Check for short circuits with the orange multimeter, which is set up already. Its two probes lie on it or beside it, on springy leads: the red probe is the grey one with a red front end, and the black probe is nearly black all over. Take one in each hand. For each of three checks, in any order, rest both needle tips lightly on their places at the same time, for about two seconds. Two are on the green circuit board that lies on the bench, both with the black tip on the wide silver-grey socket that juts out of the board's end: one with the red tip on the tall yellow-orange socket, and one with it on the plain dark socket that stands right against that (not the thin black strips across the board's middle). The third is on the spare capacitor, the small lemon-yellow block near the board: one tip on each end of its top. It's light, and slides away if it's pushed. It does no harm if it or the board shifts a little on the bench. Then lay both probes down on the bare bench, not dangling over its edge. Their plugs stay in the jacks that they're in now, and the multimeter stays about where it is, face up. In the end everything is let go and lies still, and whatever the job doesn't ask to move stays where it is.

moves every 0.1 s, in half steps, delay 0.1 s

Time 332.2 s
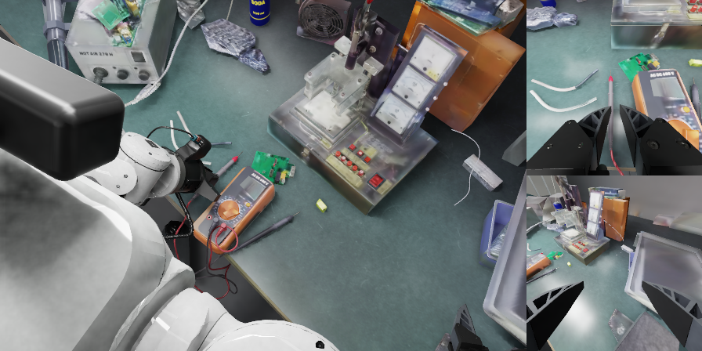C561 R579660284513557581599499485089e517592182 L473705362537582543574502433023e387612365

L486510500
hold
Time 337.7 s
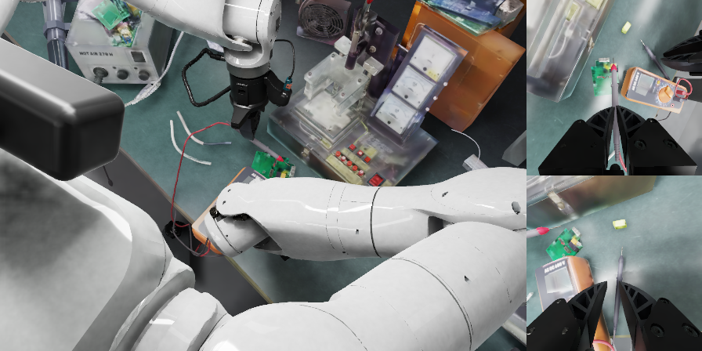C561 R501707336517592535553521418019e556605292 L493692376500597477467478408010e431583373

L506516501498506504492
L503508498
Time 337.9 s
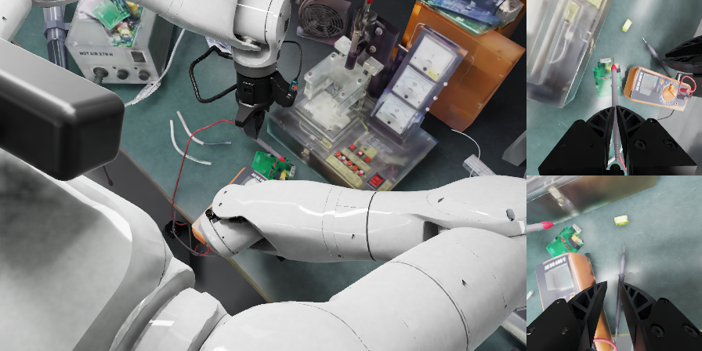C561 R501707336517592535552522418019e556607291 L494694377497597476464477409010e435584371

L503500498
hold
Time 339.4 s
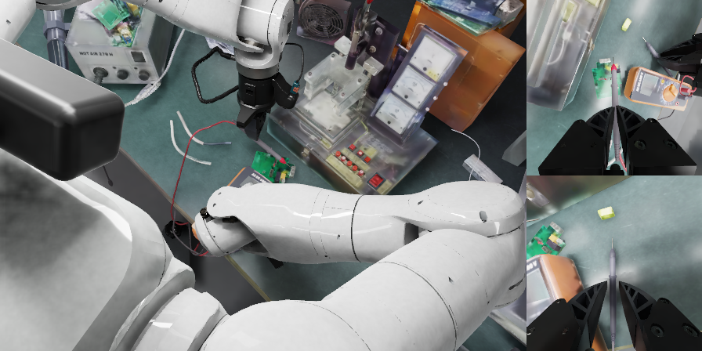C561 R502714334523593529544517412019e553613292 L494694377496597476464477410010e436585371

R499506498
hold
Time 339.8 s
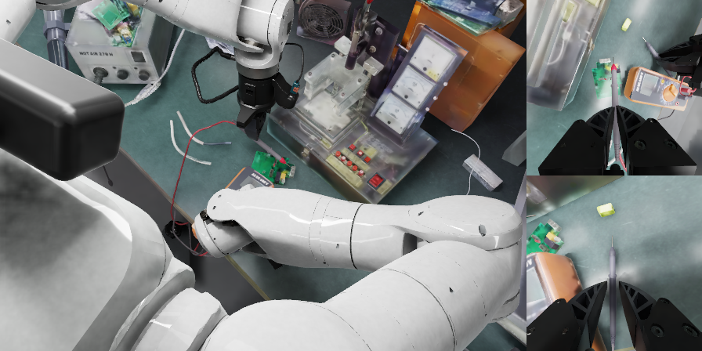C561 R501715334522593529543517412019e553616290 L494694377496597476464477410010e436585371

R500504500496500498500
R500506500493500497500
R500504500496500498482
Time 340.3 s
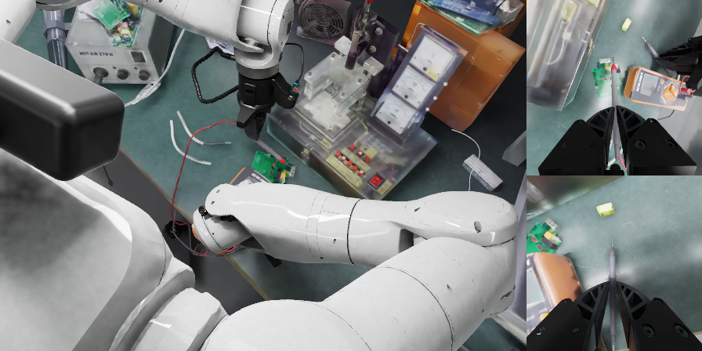C561 R501715334524594526543514411010e552616291 L494694377496597476464477410010e436585371

R500500497499500498491
R500500497500500500492e499508496
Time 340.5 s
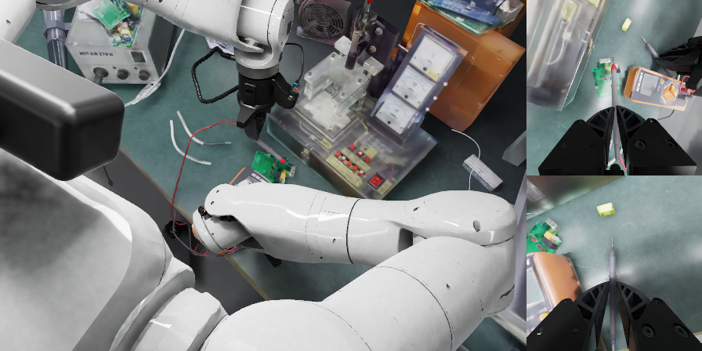C561 R501715334524594526544514411010e552616291 L494694377496597476464477410010e436585371

Re501508494
hold
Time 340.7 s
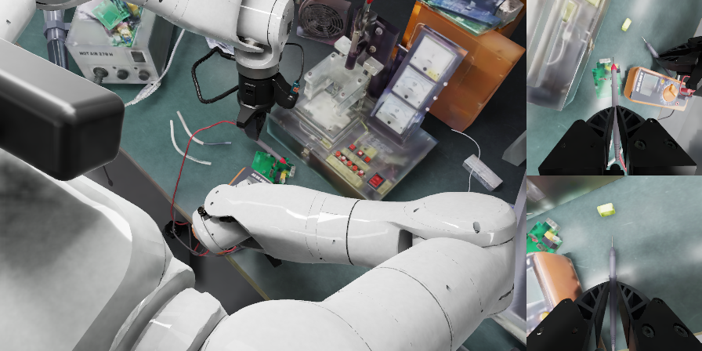C561 R501715334524593526544514411010e552616291 L494694377496597476464477410010e436585371

hold
hold
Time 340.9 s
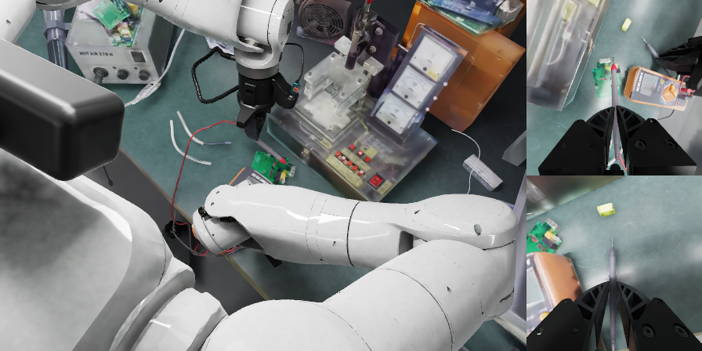C561 R501715334524593526544514411010e552616291 L494694377496597476464477410010e436585371

R508490497 L499502498
R518480497498498501491
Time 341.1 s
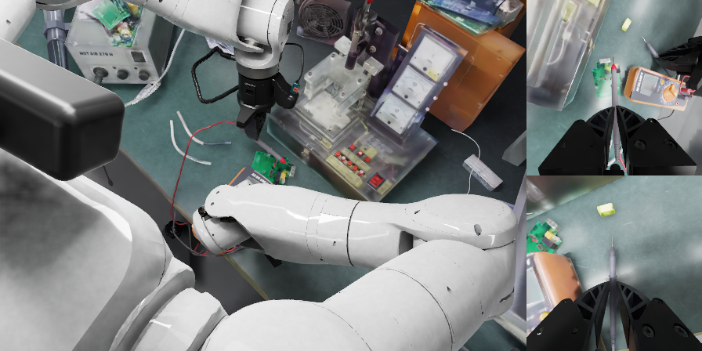C561 R502715333524594526544514411010e552616291 L494694377496597476464476410010e436585371

R524472510495484506492 L498502501
R530470521492472513492 L497502502
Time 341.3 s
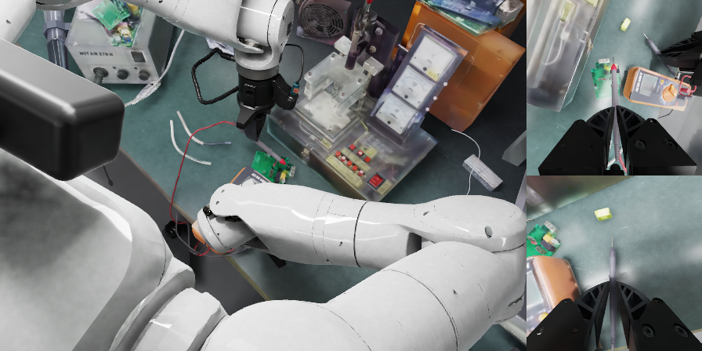C561 R503713333522594525546512412010e554614289 L494694377496597476463476410010e436585371

R532472531493468515492e538466460 L496504501
R529478531492468513492 L496504501
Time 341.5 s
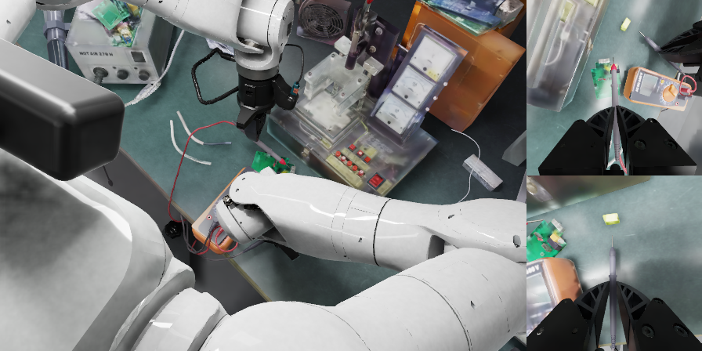C561 R506710334514596523556512418010e558610286 L494695377496597476463476410010e436585371

R525480531492470513492 L494504502
R526478536494470512491 L494504502
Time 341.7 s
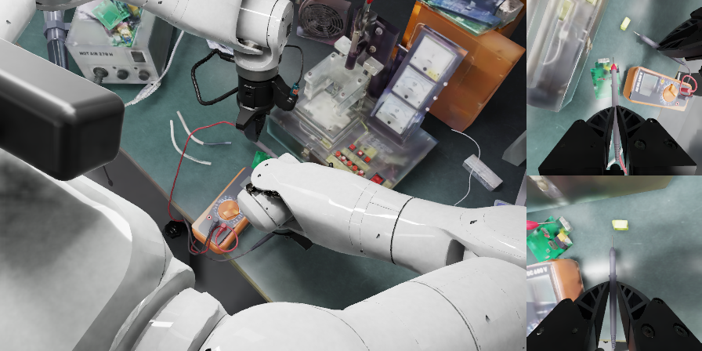C561 R508709337506598521566512425010e561607283 L494695376496597476463476410010e436585371

R521476536492470513492 L494504502
R520476538492470513492 L494504502
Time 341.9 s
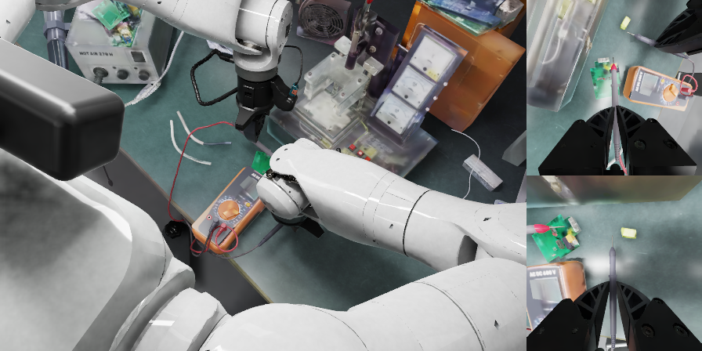C561 R509707339498598517573513433010e562604282 L494695376496597476463476410010e435585371

R518476542495470513492 L494504502500502500492
R515478538493468515491 L494504502
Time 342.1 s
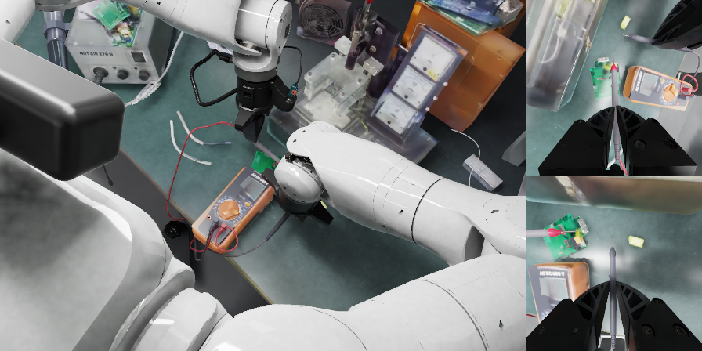C561 R511705342491599513580515442010e563602283 L494695376497597476463476410010e435585371

R511482539492468513492 L491504501
R512486541492468513492 L493504500
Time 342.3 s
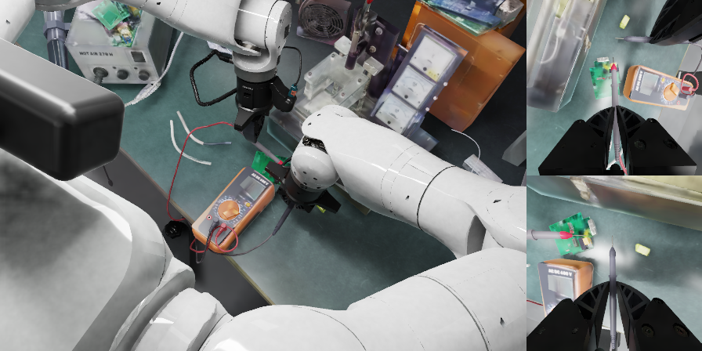C561 R512703345484598508586518452010e562600285 L493696376496597476462476410010e435585371

R506492540492468513492 L492506503
R508498541492468513492 L492506503
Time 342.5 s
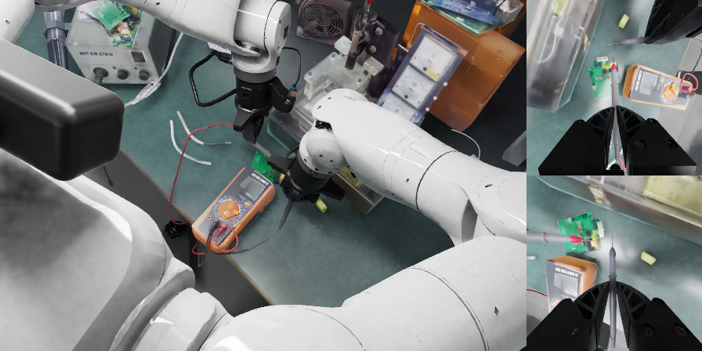C561 R512702348478598502590521462010e560600288 L493696376496597476462476411010e435585371

R503502532494476509492 L492504503500500503492
R503504525496484505492 L494502502
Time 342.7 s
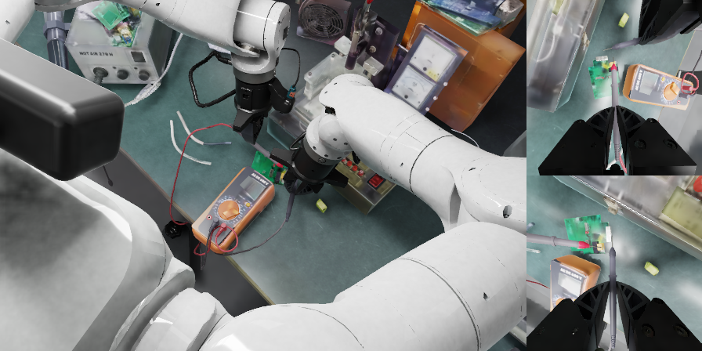C561 R513702351474596496593524472010e558600292 L493696376496597476462476411010e435585371

R498502511500492503491 L497502502
R499500508
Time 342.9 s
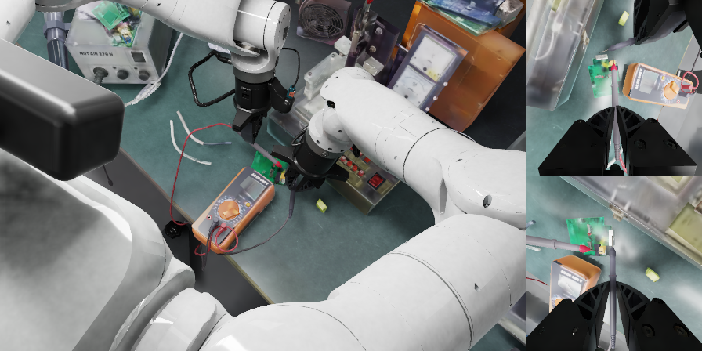C561 R513703353472596494594525476010e556601295 L492696376496597476462476411010e435585371

Re497492507
hold
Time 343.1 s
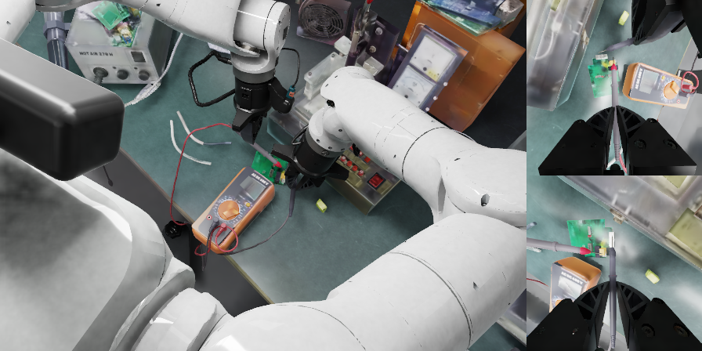C561 R513703353472596494594526476010e555601295 L492696376495597476462476411010e435585371

hold
R500498503
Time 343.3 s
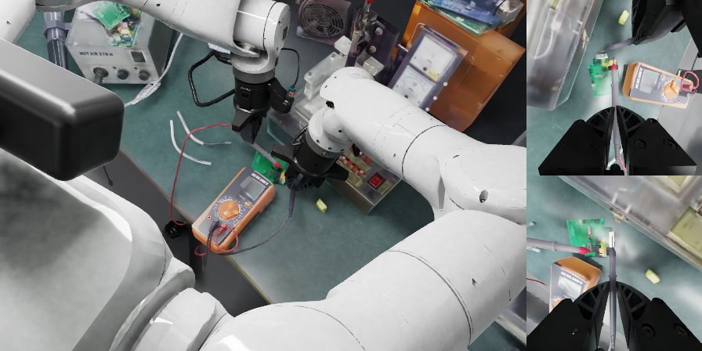C561 R513703353472596494594526476010e555600295 L492696376495597476462476411010e435585371

hold
hold
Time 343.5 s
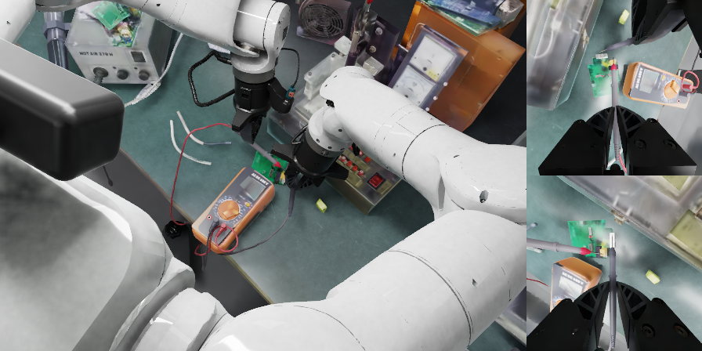C561 R513703353472596494594526476010e555600295 L492697376495597476462476411010e435585371

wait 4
R497504495 L497508500
R493508490 L493516500
R493510490 L492514499
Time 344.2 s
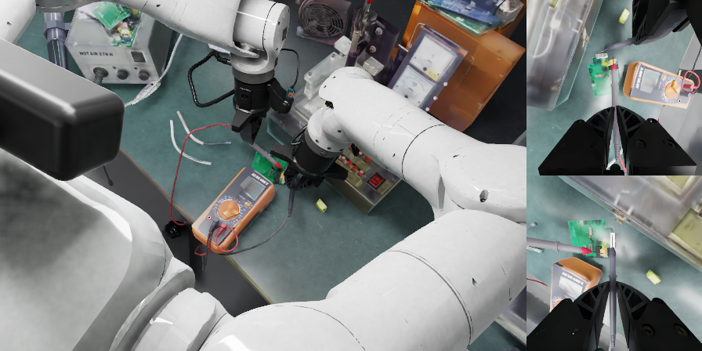C561 R513703353472596495594526476010e555600295 L492697376495597476462476411010e435586371

R496510491 L493510500
R497510492e496490508 L494508502
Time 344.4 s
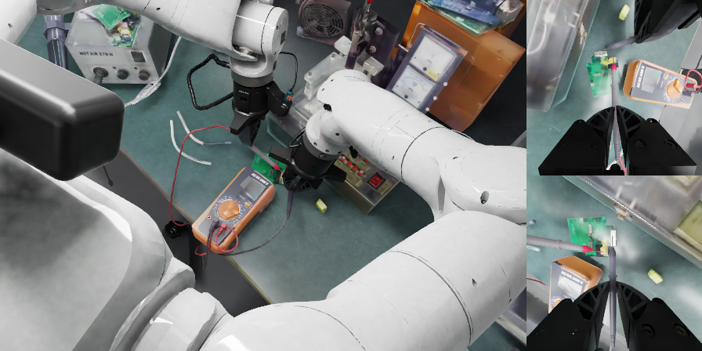C561 R512704352472596495594526477010e555600295 L491699376495597476462476411010e435587371

R495510493e495488511 L494508502
R499506496 L494506502
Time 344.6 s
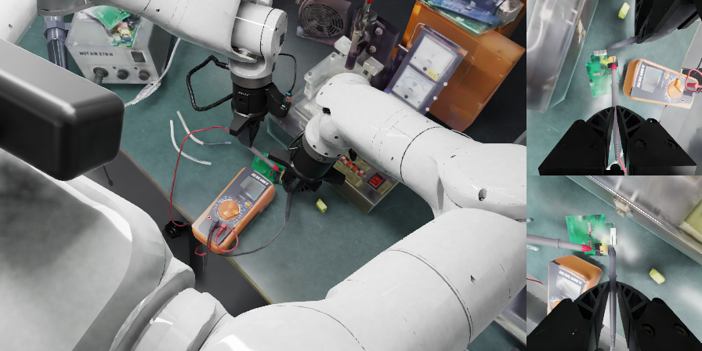C561 R512705352472596494594526476010e555600296 L491700376495597476462476411010e435587371

R498506497 L492506503
R498504497 L494506502
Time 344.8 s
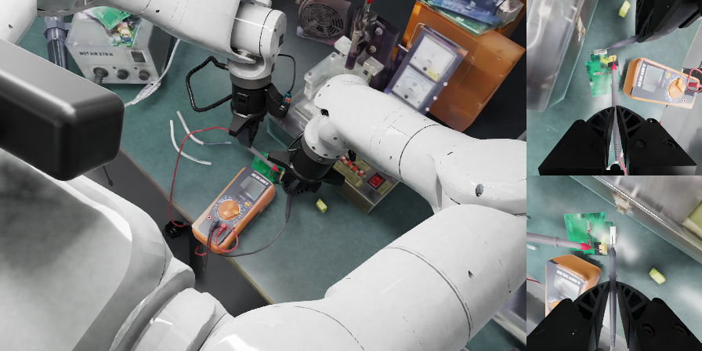C561 R512705351472596494594526477010e555599296 L490700376495597476462476411010e435587371

R498506497 L496504501
R498506497 L496504501
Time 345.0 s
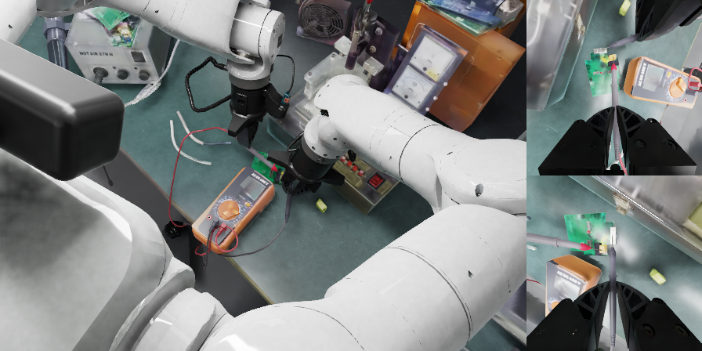C561 R511706352472596495594526476010e555599296 L490700376495597476462476411010e435588371

R498504497e494488512 L497504502
Re492484513 L497502502
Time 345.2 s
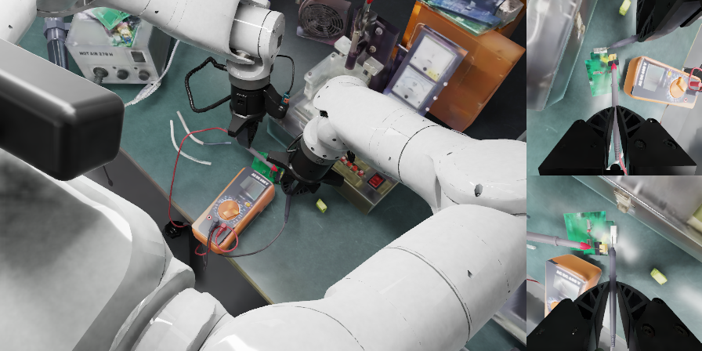C561 R511706351472596494594526476010e555599297 L490701376495597476462476411010e435588371

R503502498497500500491 L496502501
L497502500501500502492
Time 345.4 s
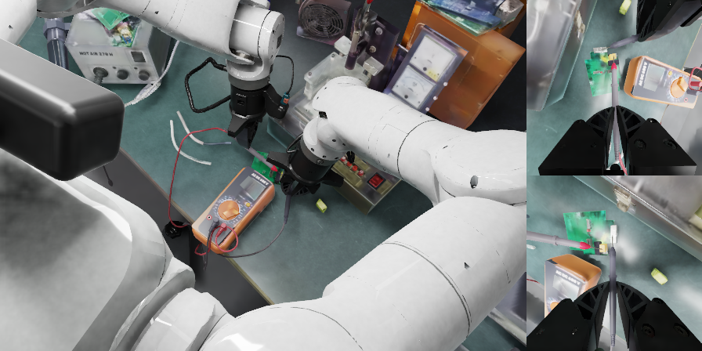C561 R511706351472596494594526477010e554598298 L490701376495597476462476411010e435588371

hold
hold
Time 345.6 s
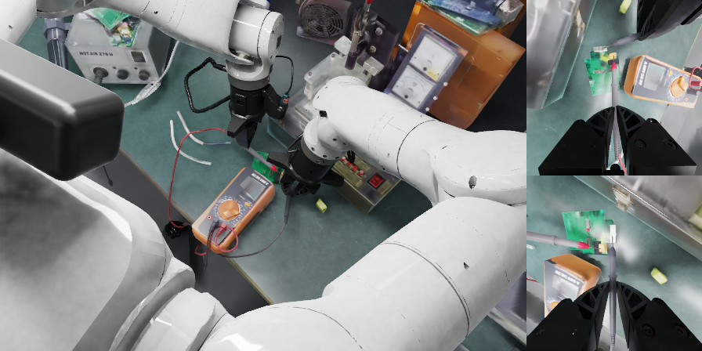C561 R511706351472596494594526476010e554598298 L489701376495597476462476411010e434588371

R499502498498500501491 L500502500
Re490486514 L498502501501500502492
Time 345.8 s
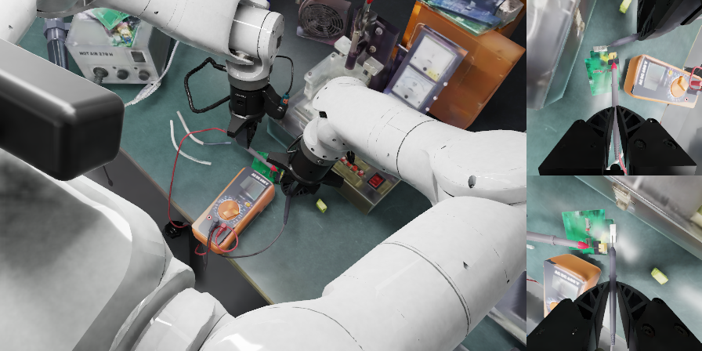C561 R511706351472596493594526476010e554598298 L489701376495597476462476411010e435588371

Re490486514
R503500500499498498491 L500502500501500502492
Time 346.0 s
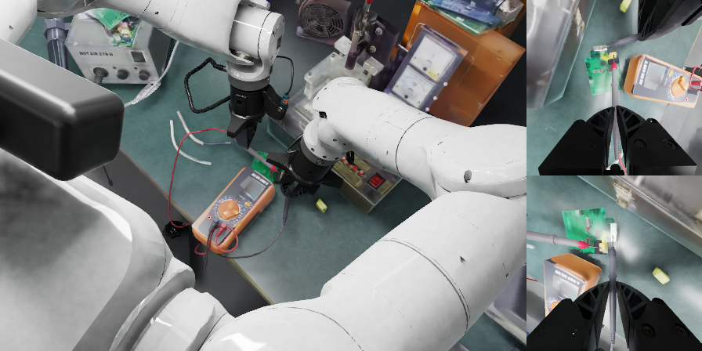C561 R511707351471596493593526476010e553597299 L489701376494597476462476411010e435588371

hold
R497502500 L500502500501502502492
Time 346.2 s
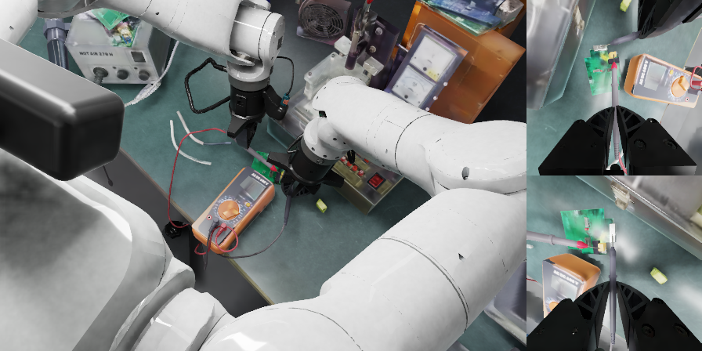C561 R511706351472596493594526476010e553596300 L489701376494597476463476410010e435588371

R497502500498500501491
hold
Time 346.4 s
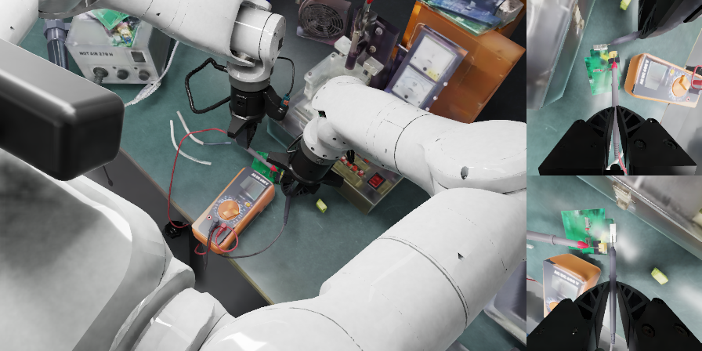C561 R511707351472596492594526476010e553596300 L489701377494597477462476411010e435588371

R500502500497498500491e489488513 L499500498
Re490486514 L499500498500500503492
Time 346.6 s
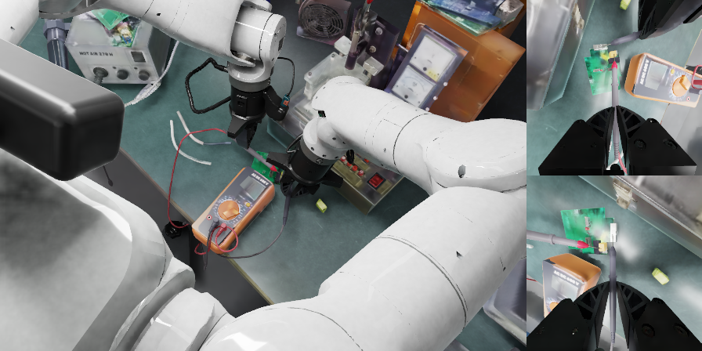C561 R511707351471595492594526476010e552596300 L489702377493597477462476411010e435588371

L499502498
hold
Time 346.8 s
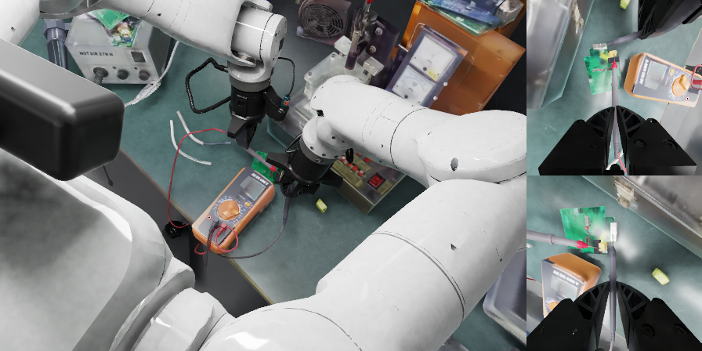C561 R511707351472596491594525477010e551595301 L489702376493597477462476411010e436588371

hold
hold
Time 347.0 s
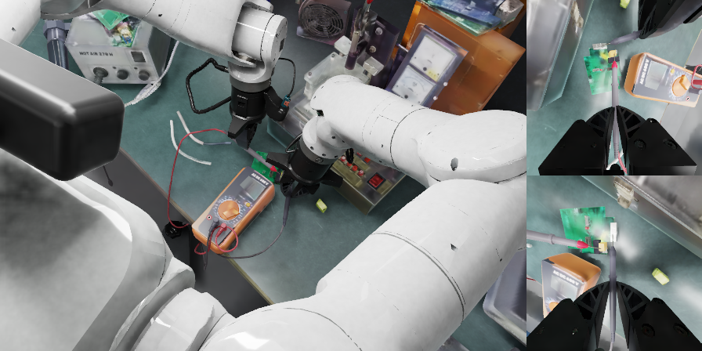C561 R511707351472596491594525477010e551595302 L489702376492597477462476411010e436588371

hold
hold
